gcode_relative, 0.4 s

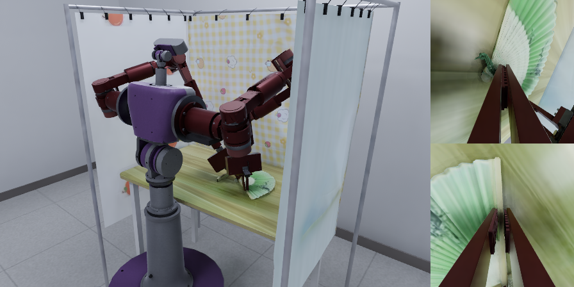R 316 -210 26, -10 -22 -97, -80 60 -5, 7. L 384 -115 32, 20 -57 -79, 28 -74 61, 0. Camera -810 -966 741, 72 60 -34, 64 -77 0

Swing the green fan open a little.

T1 G91 G1 X-6.8 Y4.6 Z-0.2 A0.0 B0.1 C-3.9 S2.3
